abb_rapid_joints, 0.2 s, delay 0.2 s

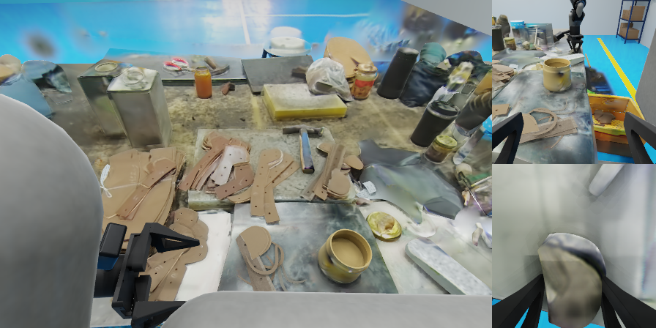R joints -65 78 -101 -73 50 22 -33, 271 -547 6, 0 -1 -100, 47 -88 0, 48. L joints -52 89 -109 -108 38 -66 -40, 210 143 166, 10 -99 -8, -100 -10 0, 89. Torso joints 548. Base. Camera 66 60 542, 71 0 -71, 1 -100 1
T_ROB_R: MoveAbsJ [-64.6,78.3,-100.5,-72.9,50.3,21.9,-33.1], vmax, fine, tool0;
T_ROB_R: g_MoveTo 48.0;
T_ROB_L: MoveAbsJ [-51.8,89.1,-109.3,-107.5,37.9,-65.6,-40.3], vmax, fine, tool0;
T_ROB_L: g_MoveTo 88.7;
Set_torso [548.0];
Set_base [0.0,0.0,0.0];

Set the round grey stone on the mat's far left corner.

T_ROB_R: MoveAbsJ [-67.4,79.4,-101.2,-74.4,49.8,22.8,-34.0], vmax, fine, tool0;
T_ROB_R: g_MoveTo 3.3;
T_ROB_L: g_MoveTo 90.0;
